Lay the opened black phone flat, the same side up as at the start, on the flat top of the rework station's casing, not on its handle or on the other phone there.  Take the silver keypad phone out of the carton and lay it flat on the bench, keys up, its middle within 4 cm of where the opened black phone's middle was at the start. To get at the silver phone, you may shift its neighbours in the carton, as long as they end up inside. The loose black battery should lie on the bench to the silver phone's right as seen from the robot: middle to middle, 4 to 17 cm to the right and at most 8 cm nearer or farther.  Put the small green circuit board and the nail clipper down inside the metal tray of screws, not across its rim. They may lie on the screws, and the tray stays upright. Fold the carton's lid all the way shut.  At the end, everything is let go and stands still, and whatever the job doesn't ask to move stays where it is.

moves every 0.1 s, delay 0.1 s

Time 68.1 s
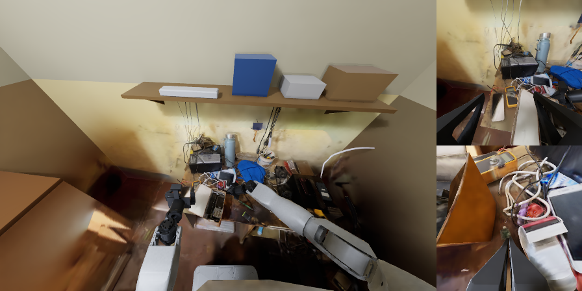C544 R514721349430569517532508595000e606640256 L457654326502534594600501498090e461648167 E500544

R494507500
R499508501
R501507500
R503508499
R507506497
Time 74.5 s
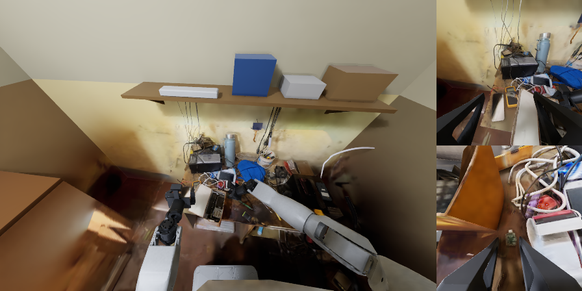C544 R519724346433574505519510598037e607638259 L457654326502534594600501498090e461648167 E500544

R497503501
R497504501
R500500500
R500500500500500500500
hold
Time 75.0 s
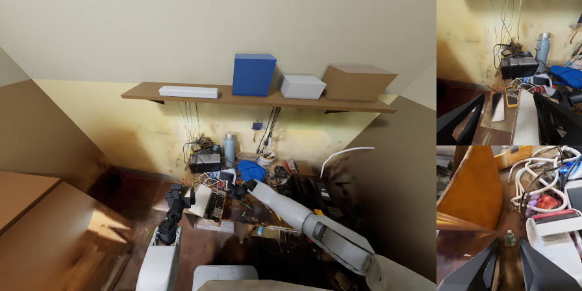C544 R519724346432573505518510598037e607638259 L457654326502534594600501498090e461648167 E500544

hold
hold
hold
R497499500
R494498501
R493498501
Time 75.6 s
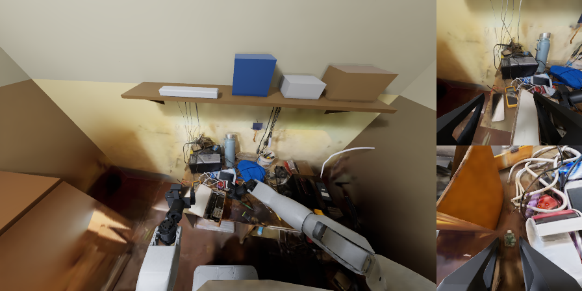C544 R519724346432573505518510598037e606638259 L457654326502534594600501498090e461648167 E500544

R494498500
R495499499
R498501499
R499504499
R499504499
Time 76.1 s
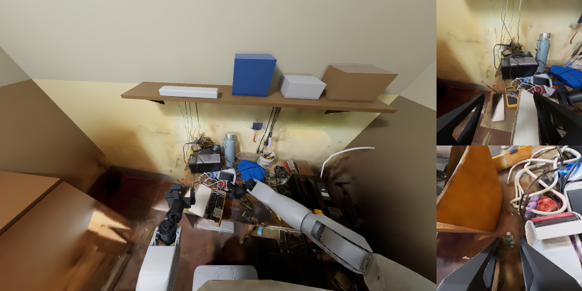C544 R518724347432573504517511598037e606638260 L457654326502534594600501498090e461648167 E500544

R499504499500500500494
R499504499501501499494
R499503498500501499489
R499503496500500499489
R499503495499500499489
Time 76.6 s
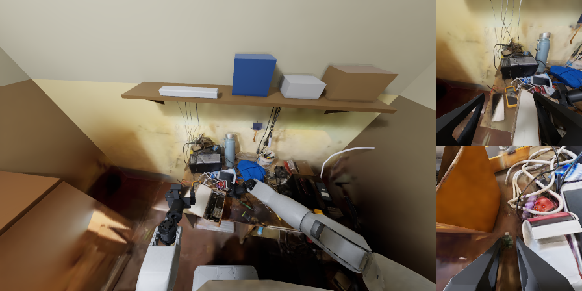C544 R518724348431572506518510598025e605638260 L457654326502534594600501498090e461648167 E500544

R499503495499500499489
R499503495500500499489
R499503495500500500494
R499503495500499500494
R499503495500499500494
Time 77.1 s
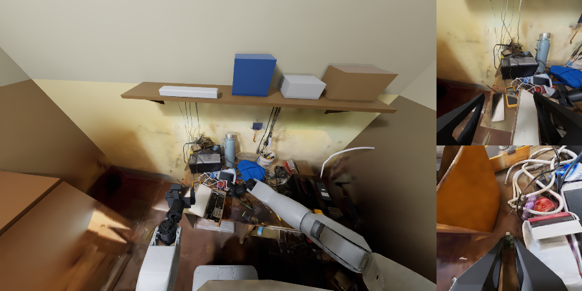C544 R518724348431572505518510598021e605638260 L457654326502534594600501498090e461648167 E500544

R499503495499500499504
R499503495
R499503495
R499503495
R499503495
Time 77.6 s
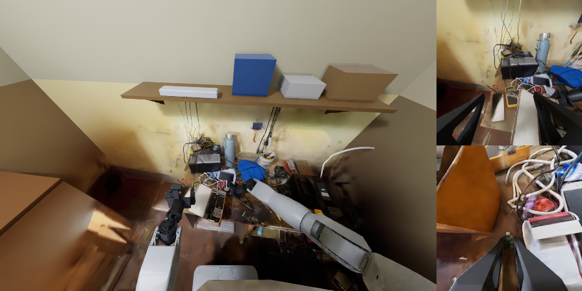C544 R518724348431572505518510598021e606638260 L457654326502534594600501498090e461648167 E500544

R499503495
R499503495
R499503495
R499503495
R499503495
R499503495
R499503495
R499503495
R499503495
R499503495
R499503495
R499503495
R499503495
R501500494
R504496494
R519486491500502500500
R530477489501505500500
R543480491502515500500
R544488492502521499500
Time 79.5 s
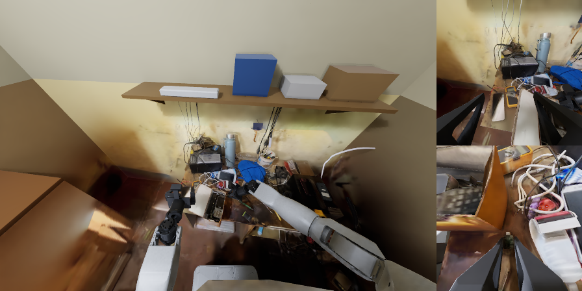C544 R522719345432572510524509597021e612638254 L457654326502534594600501498090e461648167 E500544

R527497486500514499500
R519502479499513500500
R511495489501512501500
R516488492503515501500
R516492492502513500500
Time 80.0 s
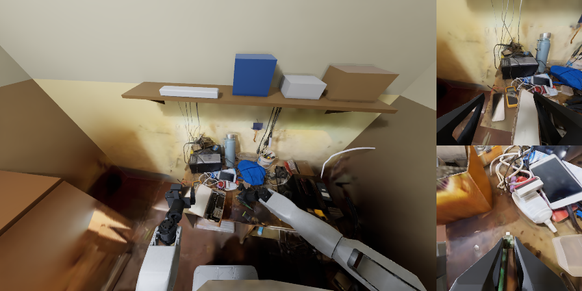C544 R537718341439573530551507586021e623638238 L457654326502534594600501498090e461648167 E500544

R524494491502516500500e507503464
R520499488500514500500e504503468
R522497486501517501500
R514496485500513501500
R518495487501516500500
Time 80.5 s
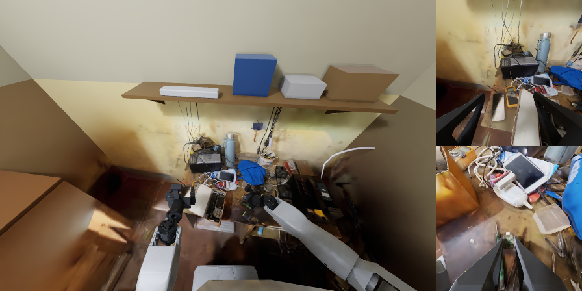C544 R547716338452572550575503567021e624641222 L455655327502534594600501497090e458649168 E500544

R516495490501513500500
R521491492503517501500
R513495489501513501500
R522494489502518500500
R512497489501513501500
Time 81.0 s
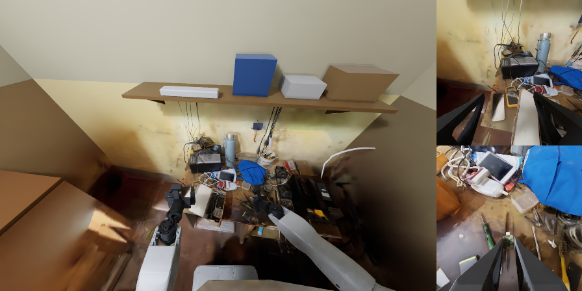C544 R559715334471572563590499543021e622642208 L455655327502534594600501497090e458649168 E500544

R520494489502518501500
R529495485502524501500
R541492487504530501500e466509454
R536498482503529502500e460510457
R535501481503531502500
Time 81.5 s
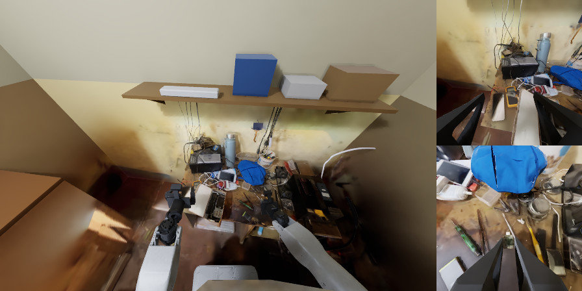C544 R576712331498569573600496507021e614645194 L455655327502534594600501497090e458649168 E500544

R536500484503530502500
R541498488504530501500
R545496491504531500500
R545496492504531501500
R537499491504527501500
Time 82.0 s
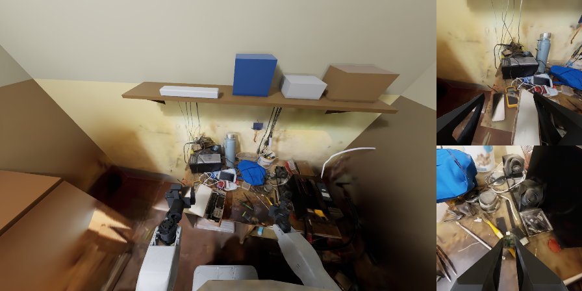C544 R598712323538564567589496454021e594650183 L455655327502534594600501497090e458649168 E500544

R532500493504524501500e448508504
R522498496503516501500e452507505
R516497498503513501500e457505507
R503498500502507502500
R497498502
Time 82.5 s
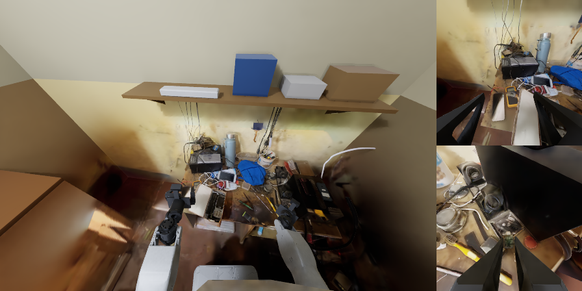C544 R610714319557562554570499428021e576654184 L455655327502534594600501497090e458649168 E500544

R500496503
R505494503
R504494503
R503495502
R501497501
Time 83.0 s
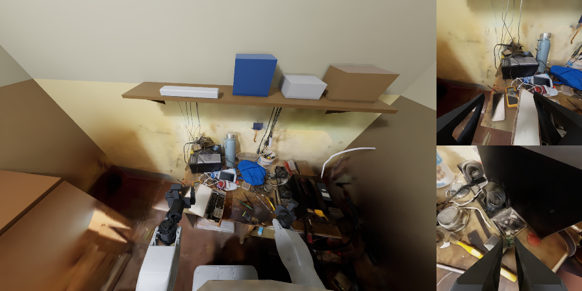C544 R610714319556562554570499428021e573654185 L455655327502534594600501497090e458649168 E500544

R501497500
R500498500
hold
hold
hold
R500498500
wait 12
R503500503
R507501506501500499500
R515504513502501497500e490502515
R520507517503502496500e488503521
R519510516503504497500
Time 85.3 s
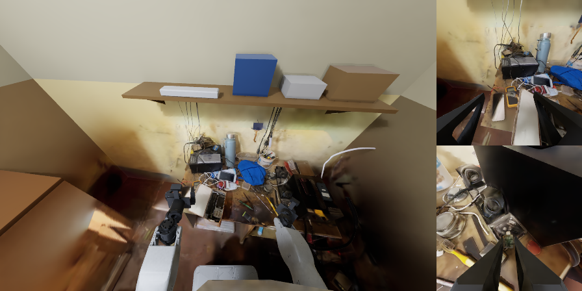C544 R617714322560559555569498427021e574655188 L455655327502534594600501497090e458649168 E500544

R506512517503501499500
R504511511
R503508505
R501505502e492499505
R500502501e491499504
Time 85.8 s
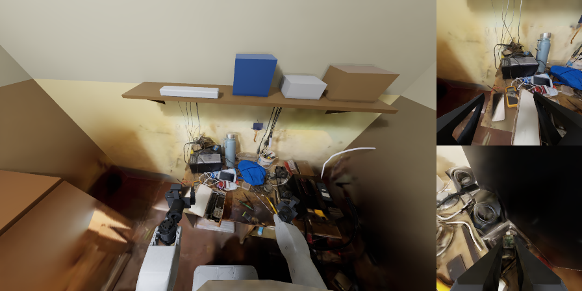C544 R621720328562556556567499426021e572656195 L455655327502534594600501497090e458649168 E500544

R499501499499501500514
R494500502500499501511
R496499502500499500507
hold
hold
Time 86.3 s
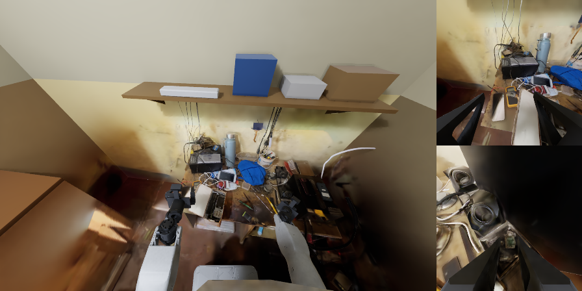C544 R621720328562555555567499426031e571657196 L455655327502534594600501497090e458649168 E500544

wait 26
R500492500
R500486500
R490477490
R480470481
R471480481499492501500
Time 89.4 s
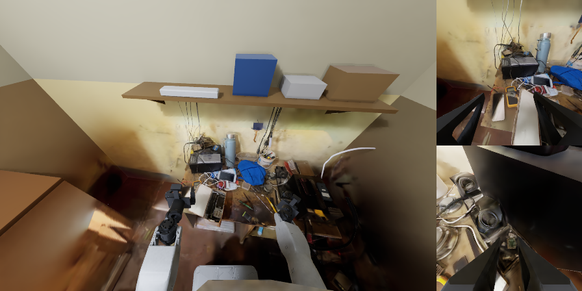C544 R618711326563554556567499426031e571656192 L455655327502534594600501497090e458649168 E500544

R467492487498484503500
R475498499498478502500e523492477
R488497507499476501500e536493487
R490497512499473500500
R485495517499471501500
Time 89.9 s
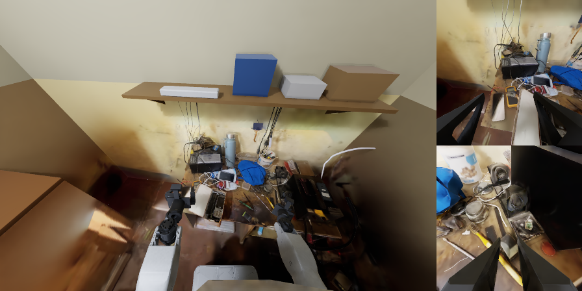C544 R603712325538559571588502452031e577653182 L455655327502534594600501497090e458649168 E500544

R483497516499470501500
R486498516499470501500
R486497518499470501500
R486498519499469501500
R485496520499469501500
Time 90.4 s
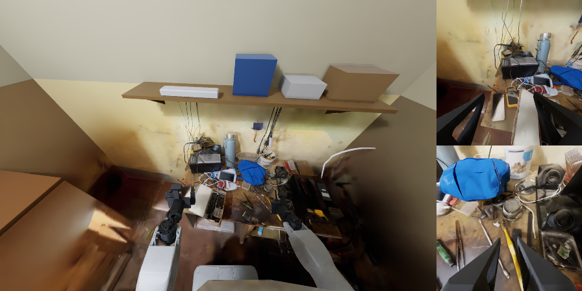C544 R589712334488561578599507509031e605648189 L455655327502534594600501497090e458649168 E500544

R487496521499469500500
R488494523500470500495
R490493524501471501495
R489495525501476501500
R494497521501484500500
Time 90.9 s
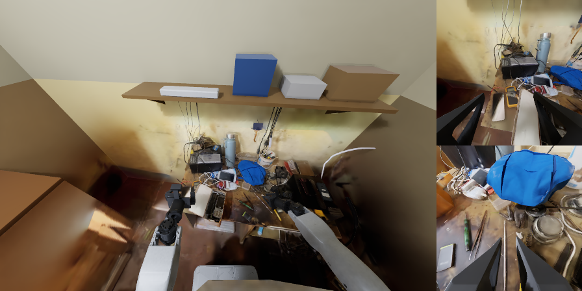C544 R579713341451561562583512555026e622643206 L455655327502534594600501497090e458649168 E500544

R491498521501486500500
R489500515501487500500
R485507516500492500500
R485508523501498500500
R485509518
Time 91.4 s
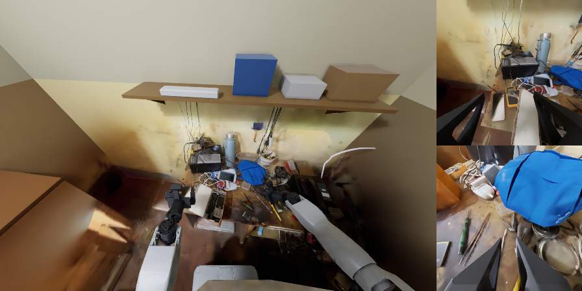C544 R575716349440562551570511570026e623642221 L455655327502534594600501497090e458649168 E500544

R484504511
R494499506
R499498502
hold
R502499499
